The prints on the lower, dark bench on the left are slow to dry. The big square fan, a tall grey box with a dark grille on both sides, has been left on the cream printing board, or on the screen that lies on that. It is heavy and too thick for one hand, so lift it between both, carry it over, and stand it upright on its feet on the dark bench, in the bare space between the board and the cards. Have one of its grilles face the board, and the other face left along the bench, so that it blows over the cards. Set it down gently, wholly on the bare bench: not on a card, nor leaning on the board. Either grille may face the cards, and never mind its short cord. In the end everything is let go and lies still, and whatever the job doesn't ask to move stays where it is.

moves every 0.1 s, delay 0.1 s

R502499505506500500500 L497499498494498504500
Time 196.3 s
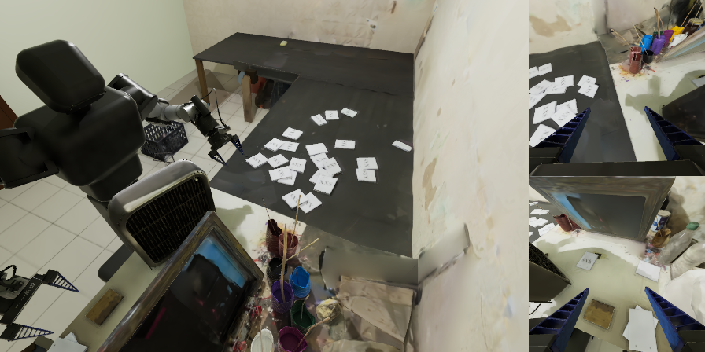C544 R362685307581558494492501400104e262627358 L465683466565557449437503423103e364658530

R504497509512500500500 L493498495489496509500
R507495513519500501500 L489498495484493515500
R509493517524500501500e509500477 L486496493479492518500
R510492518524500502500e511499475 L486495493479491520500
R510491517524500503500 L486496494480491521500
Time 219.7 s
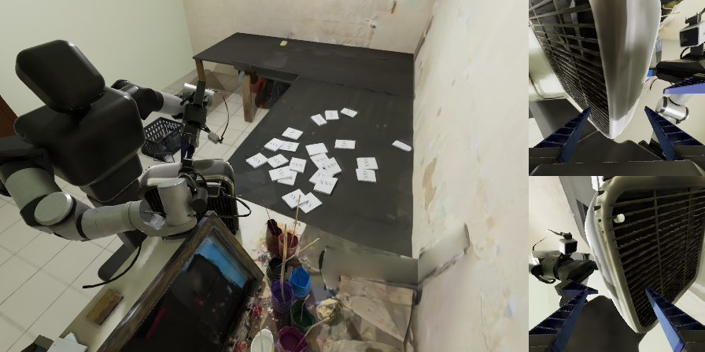C544 R431653407486552584482582446104e383619340 L423655425490560420517422440104e405650527

R498502509 L503500490
R497501508 L501499492
R497500505501499500500 L501497496499500499500
R497498505 L501496497
R497496506502499500500 L501495496498500499500
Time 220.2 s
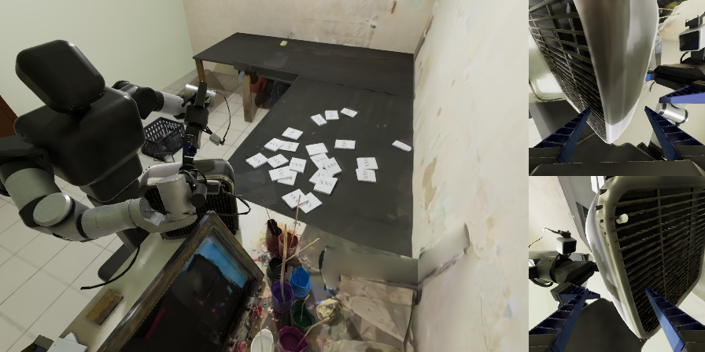C544 R431653409486552584482582446104e383619339 L424655423490560421517422439104e407649526

R497494508503498500500 L501493496497500499500
R496492509504498500500 L502491495496499499500
R496493509503498500500 L502492495497499499500
R497493509503498500500e501496501 L501492495497500499500
R497493509503498500500 L501492495497500499500
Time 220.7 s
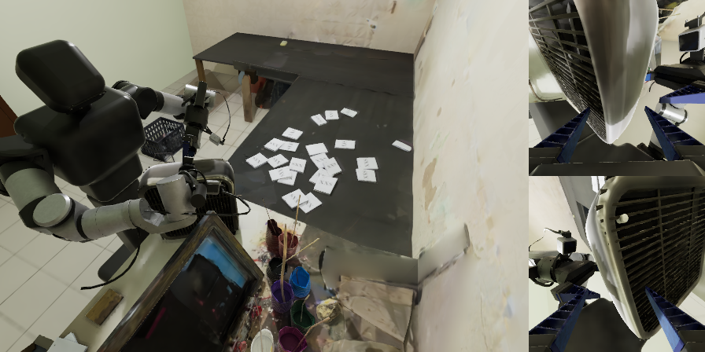C544 R431653409486552585482583447104e382619339 L424655423490560421517422439104e407649525

R497494508 L502492495497500499500
R497493508503499501500 L502492495497500499500
R497493508503499501500 L502492495497500499500
R497493508503499500500 L502492495497499499500
R497493508503498500500 L502492495497499499500
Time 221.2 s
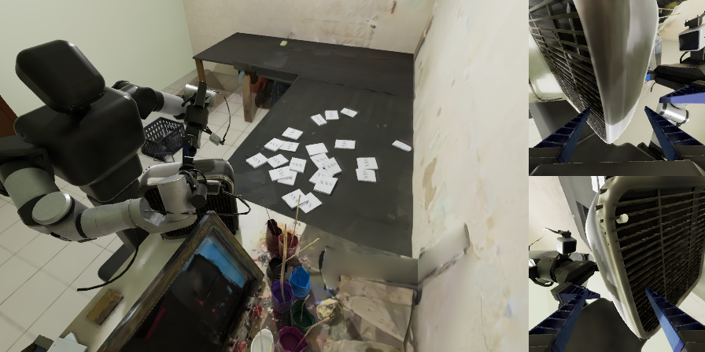C544 R431653409486552584482583447104e383618339 L424655423490560421517422439104e407649525

R497493508503498500500 L501492495497500499500
R497493508 L502492495497500499500
R497493509 L502492495497500499500
R497493509 L502492495497500499500
R497493508 L502492495497500499500
R496492510503498500500 L502491494496499499500
R496491511503498500500 L502491494496499499500
R496490511504498500500 L502490493496499499500
R495490512504498500500 L503489493496499499500
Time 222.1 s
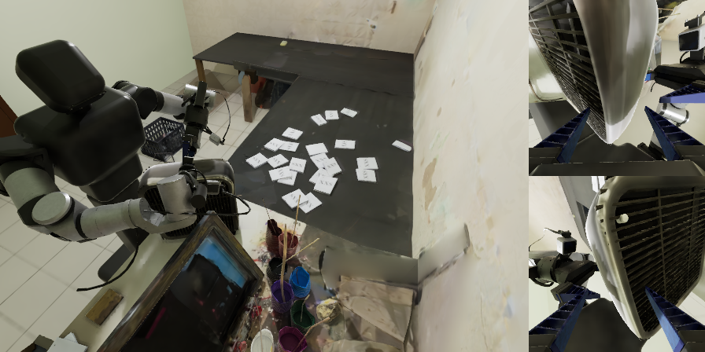C544 R431653409486552585482583447104e382618339 L424655423490560421517422439104e407650525

R495489512504498500500 L503488493495500499500
R496487512504498500500 L502487493495500499500
R496486512504497500500 L503485493495499499500
R496484512504497500500 L503484493495499499500
R497482513504499500500 L504482495496501498500
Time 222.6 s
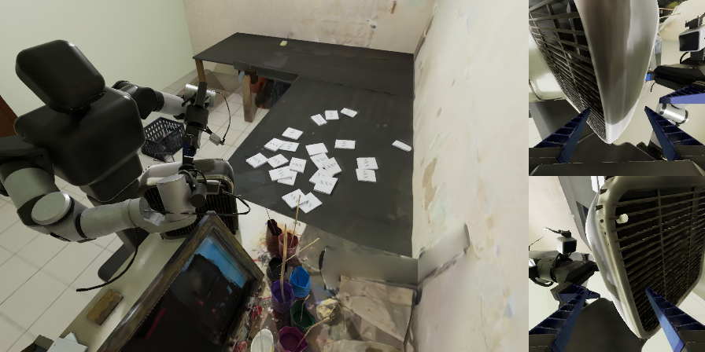C544 R431652410486552584482582446104e382618339 L424655423490560420517422439104e407649525

R498480515505501500500 L505480497496502497500
R498479517505502499500 L508480499495503497500
R498479519505503499500 L508481502495504497500
R499479522505504500500 L510481505496506497500
R500479523505506500500 L511481506496507497500
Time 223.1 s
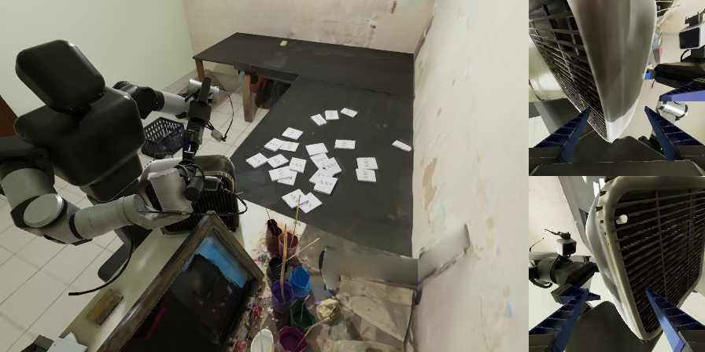C544 R432649412492552585478582448104e380617336 L425652426485560422511422438104e410647525

R500483523505506499500 L511484507495507497500
R499486524505506499500 L511487507495507497500
R499488524505506499500 L510488507495507497500
R499488523504506499500 L510487506495508497500
R499488523504507499500 L509487506495508497500e508486503
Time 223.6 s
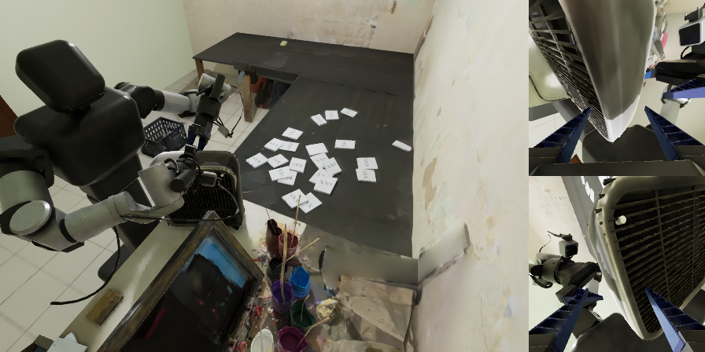C544 R435647419506550586471584453104e376618331 L429650434475561424498422438104e413644524

R499489523504507499500 L509488506495508498500e507483505
R499490523504506499500 L509489506495508498500
R499489523504506499500 L508489506495508498500
R500489523503507499500 L508488505495508498500e507483503
R501489523503507499500 L507488505495508498500e507478505
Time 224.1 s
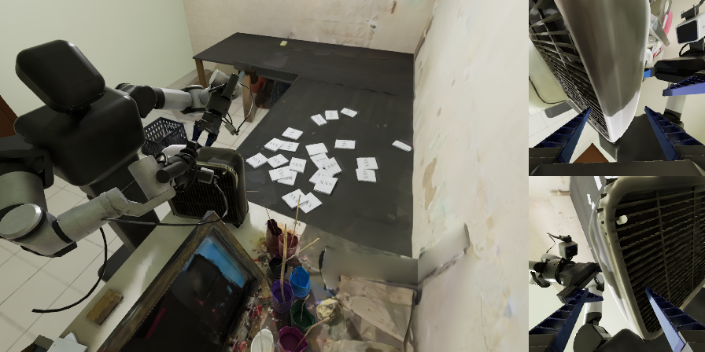C544 R437647426521549584464584460104e373616328 L433650442465561429483422440104e417637525

R502488522503507498500 L508488505494508498500
R502486523504507498500 L507489506494509498500
R502486523504507497500 L507488505494509498500e508482499
R503486522503508497500 L507488505494508498500e508478501
R500500500500500500500 L500500500500500500500
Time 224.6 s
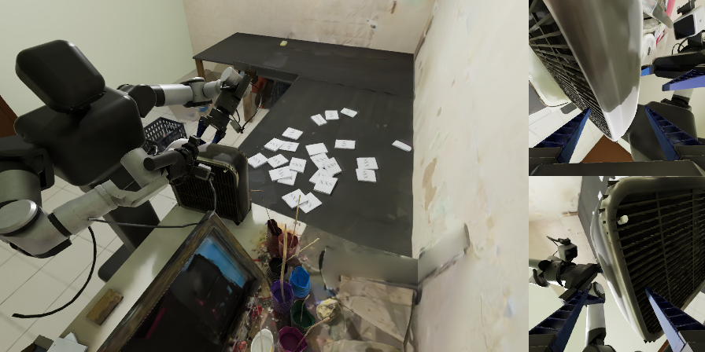C544 R438649430530550581461584462104e372613327 L437648448456559432472419448104e420630526

R500500500500500500500 L500500500500500500500
R495502501 L500498501
R497504498 L501496498
L500497498
L500497498
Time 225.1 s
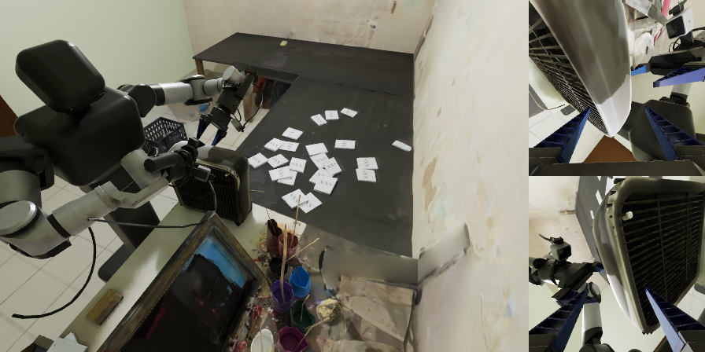C544 R438649430530550581461584463104e372614327 L437648448456559432472420448104e419627528

L500498498
R498502497 L502499504499498499500
R498503495 L504502511499495499500
R499504496501498500500 L505506510500490498500e478488522
R499505498501497500500 L504508505500487497500e472488525
R501507499501497500500 L503511502500484496500
R501507500501497500500 L501513501500483496500
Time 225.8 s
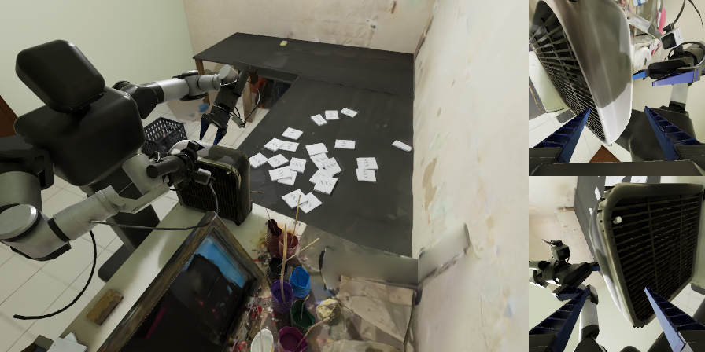C544 R437651429527550582462584461104e371616326 L440650451471560425477420445104e411625534

R502507500501498501500 L500512501500485496500
R501506501501498500500 L500510501500486496500
R501504501 L500507500500490497500
R500502500501499501500 L499505500500493498500
L500502501500497499500
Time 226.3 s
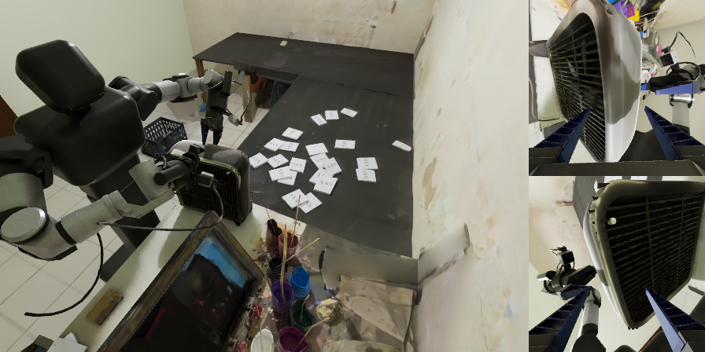C544 R437654429524549584464585461104e372620328 L441655450495560420487420441104e398631540

hold
hold
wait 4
R501500507500501499500 L500502500
R502500513500502499500 L499505500501502501500
R501501515 L497505495
